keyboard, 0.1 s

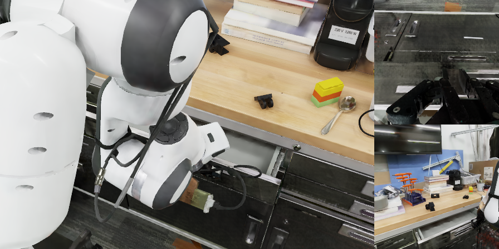R 36 784 577, 20 91 38, -90 2 43, 19. Camera 1012, 0 73 69, 100 0 0

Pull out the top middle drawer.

> a5 s9 x19
